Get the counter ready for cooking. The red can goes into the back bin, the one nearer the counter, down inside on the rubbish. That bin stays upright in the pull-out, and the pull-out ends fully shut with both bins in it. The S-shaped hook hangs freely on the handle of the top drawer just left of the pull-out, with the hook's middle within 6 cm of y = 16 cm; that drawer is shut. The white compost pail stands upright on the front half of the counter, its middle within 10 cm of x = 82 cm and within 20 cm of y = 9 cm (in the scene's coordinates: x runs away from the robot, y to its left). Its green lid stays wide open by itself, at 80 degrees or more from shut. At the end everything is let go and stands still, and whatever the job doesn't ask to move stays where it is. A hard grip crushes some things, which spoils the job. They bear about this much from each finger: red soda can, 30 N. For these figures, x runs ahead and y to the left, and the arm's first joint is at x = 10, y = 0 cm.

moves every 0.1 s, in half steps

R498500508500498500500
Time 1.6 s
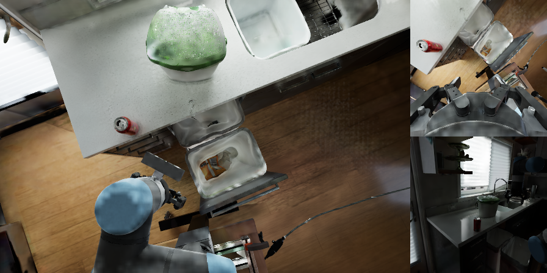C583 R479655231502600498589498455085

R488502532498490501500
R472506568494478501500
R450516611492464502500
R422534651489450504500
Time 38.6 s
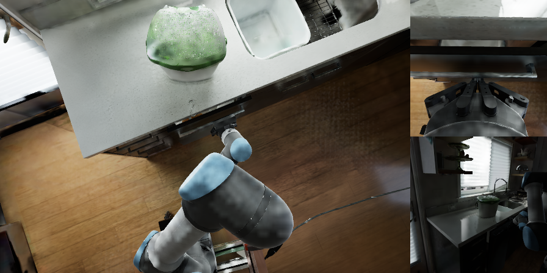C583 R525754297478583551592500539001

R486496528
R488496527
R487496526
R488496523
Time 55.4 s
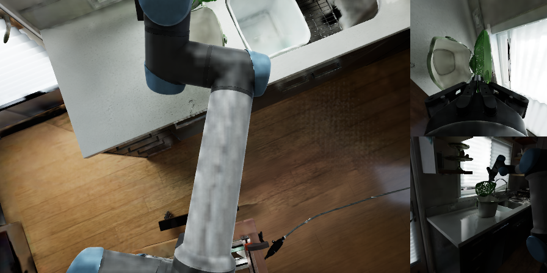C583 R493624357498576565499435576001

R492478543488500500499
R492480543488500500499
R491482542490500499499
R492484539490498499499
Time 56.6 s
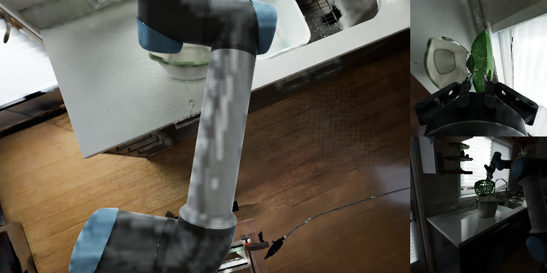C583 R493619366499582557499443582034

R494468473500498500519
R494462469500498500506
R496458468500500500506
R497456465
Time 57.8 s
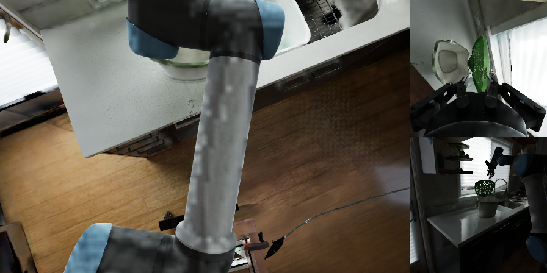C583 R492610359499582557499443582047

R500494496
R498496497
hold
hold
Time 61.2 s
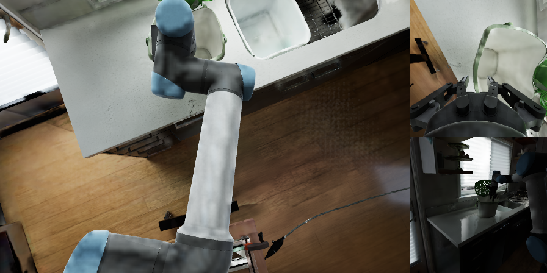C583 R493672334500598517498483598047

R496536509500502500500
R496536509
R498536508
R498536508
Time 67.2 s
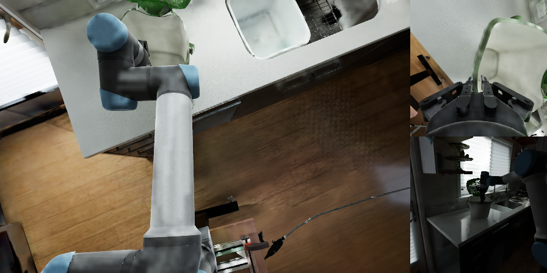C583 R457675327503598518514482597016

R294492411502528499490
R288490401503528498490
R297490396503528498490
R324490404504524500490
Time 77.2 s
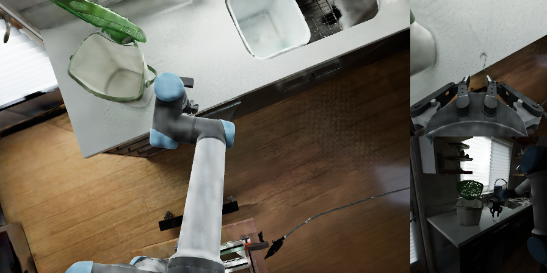C583 R488708299501600502599499483041

R574574505494544506500
R542546502497526502500
R521526500498514501500
R509516500498506501500
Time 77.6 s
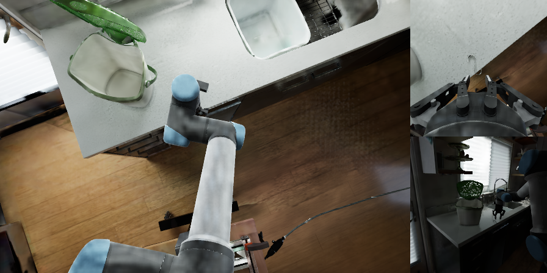C583 R495714300500600501595500469041

R504510500
R502508499
R500506500
R500504500
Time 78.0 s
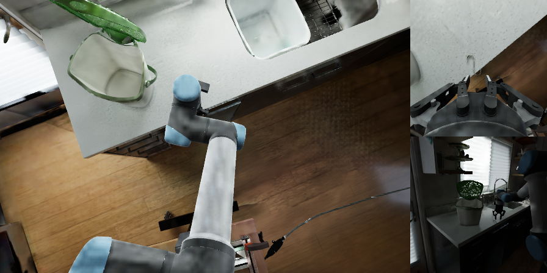C583 R496715300500600500595500468041

hold
hold
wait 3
R498508501
R498518501
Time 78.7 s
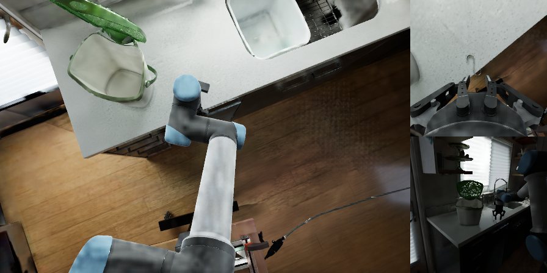C583 R496716300500600500595500469041

R498528501
R497536499
R496540497
R496542497
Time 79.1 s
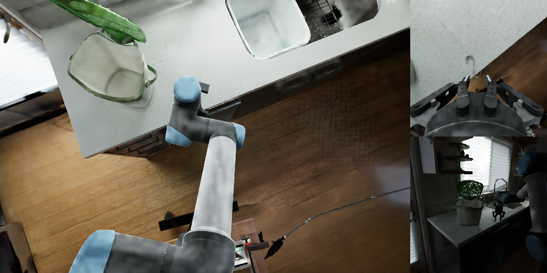C583 R496719300500600500595500469041

R496534497
R496532497
R496530497
R495526496
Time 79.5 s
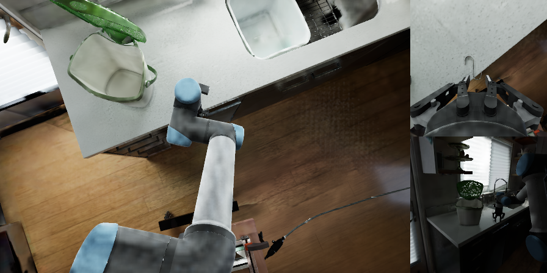C583 R496723300500600500595500469041

R495520496
R495516496
R495514496
R495510496
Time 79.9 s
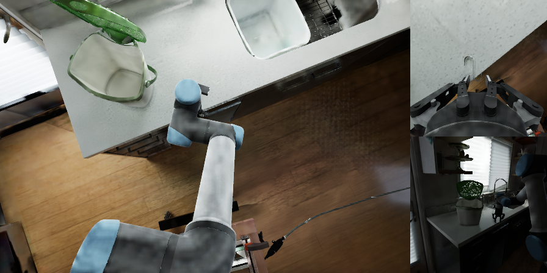C583 R496725300500600500595500468041

R495508496
R495506496500498500460
R495506496500498500460
R496504497500498500460
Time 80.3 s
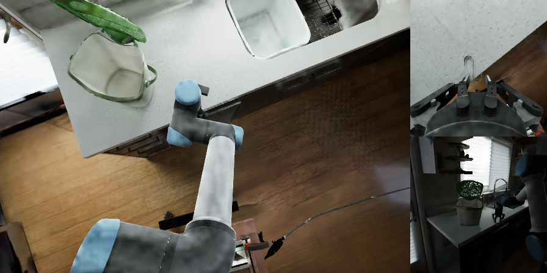C583 R495725300500600500595500469034

R496504497
R499502498500500500473
R499502498500500500478
R499502498499500498478
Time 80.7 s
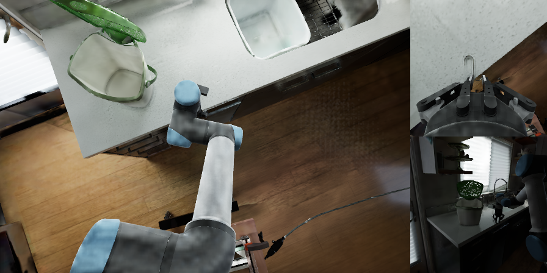C583 R495725300500600501595500469022

R501502497497500499478
hold
hold
hold
hold
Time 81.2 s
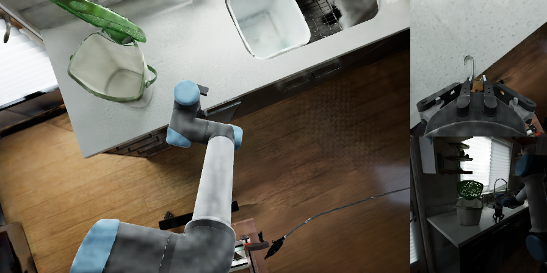C583 R495725300500600500595500469022

R501492497
R502482499
R502472499
R503462501
R502454503
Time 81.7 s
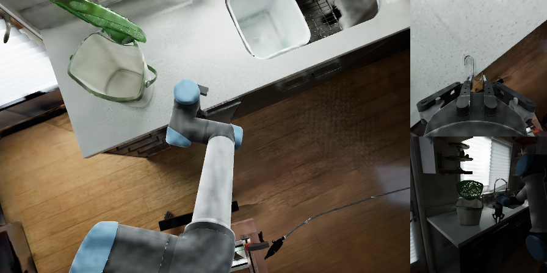C583 R495724299500600499595500469022

R502450503
R503458505
R503468505
R504476507
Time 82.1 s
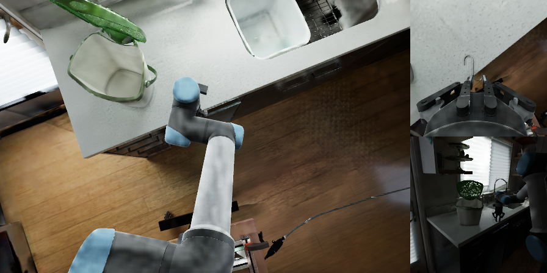C583 R495720299500600498595500469022

R504482507
R504484507
R504486507
R503488505
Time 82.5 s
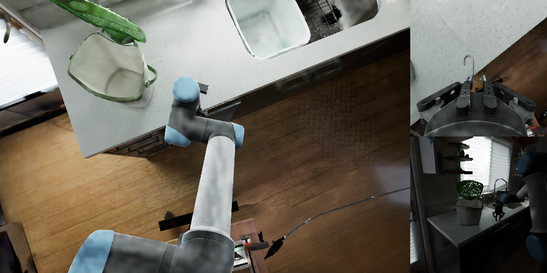C583 R495719299500600499595500469022

R502490503
R502494503
hold
hold
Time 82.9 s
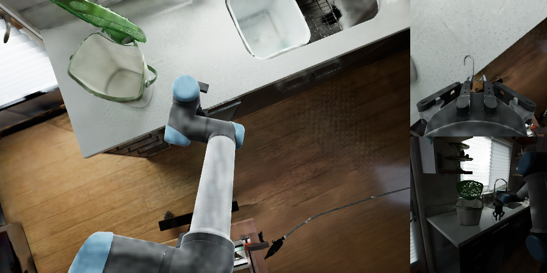C583 R495718300500600499595500469022

hold
R501504497
R501504497
R499504498
R499504498
R499504498
R501504497
R485506481499502494490
R452512435499504478490
R413514374501510456490
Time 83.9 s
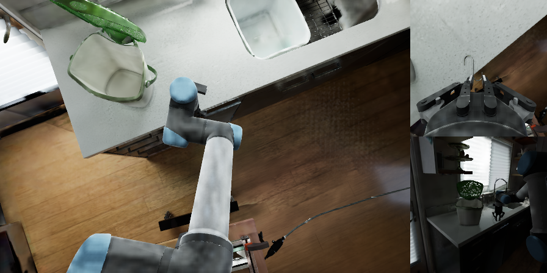C583 R493719297503600499595496468022

R385508315507512434490
R381496275518514421490
R409492317518510437490
R430480326526510440490
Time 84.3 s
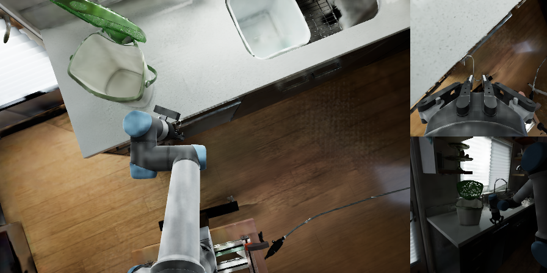C583 R480720274531595501588472463022

R453478363525506454490
R470482405521504468490
R482486439514502481490
R491490468508500489490
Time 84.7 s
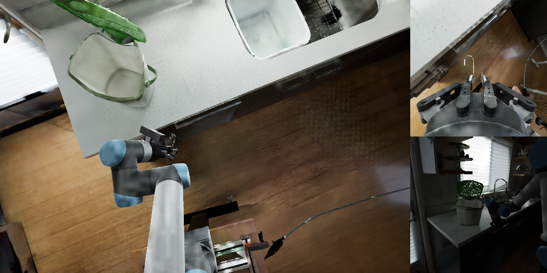C583 R476718261545589508582462458022

R494494485504500495490
R497494495
R497496499
R497496499
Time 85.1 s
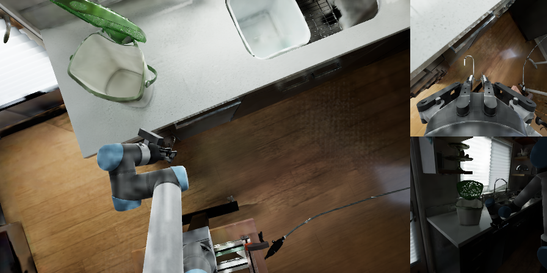C583 R475718259547588509582461458022

hold
R493504504503500498490
R475518509507500492490
R449540515515502482490
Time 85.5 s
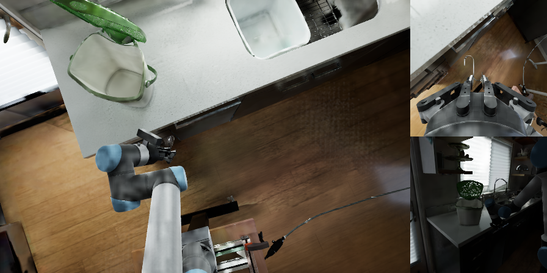C583 R474718260548587511581461457022

R414564518528502473490
R377588518542500465490
R345606509556496462490
R319618492569492464490
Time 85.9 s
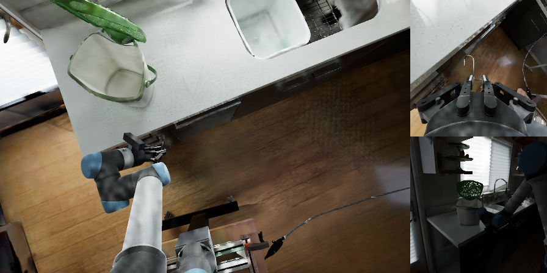C583 R461727262559577523576457451022

R306624469579488469490
R307624446583484476490
R321614431581482485490
R351598426571482492490
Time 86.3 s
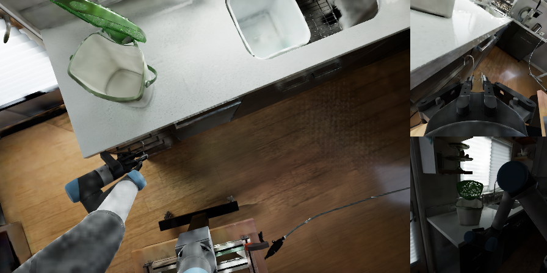C583 R438741257565558550574466442022

R389576436555484496490
R428552453536488498490
R459532472521492500490
R481520486511496499490
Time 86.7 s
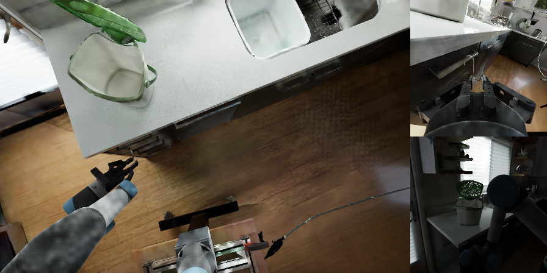C583 R427747250562546563577477441022

R492512493
R496510497
R500508500
R500506500
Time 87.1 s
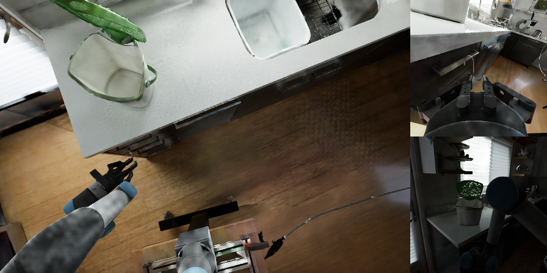C583 R427748250562545564578477441022

R501504502
hold
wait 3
R496500509
R492500518
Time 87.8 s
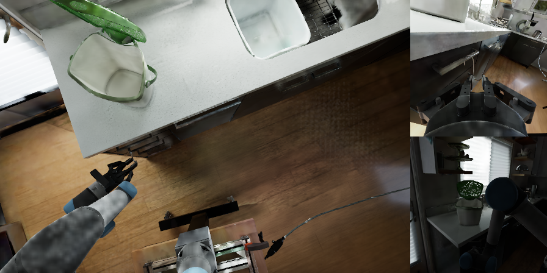C583 R426749250562545564578477441022

R492500518
R489500522
R489500525
R490500524
